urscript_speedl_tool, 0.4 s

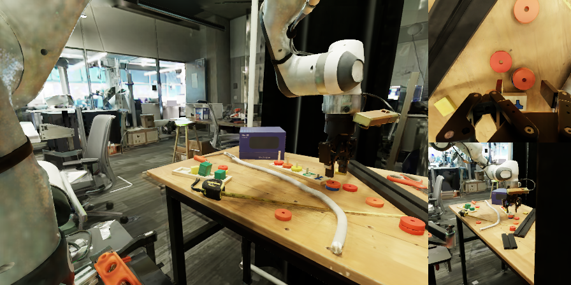R 346 217 575, 2 100 -2, -88 1 -48, 54. Camera 267, 0 21 98, 100 2 0

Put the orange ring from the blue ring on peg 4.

speedl(in_tool([0.000, -0.002, 0.000, 0.00, 0.00, 0.00]), a=5)
rq_move(93)
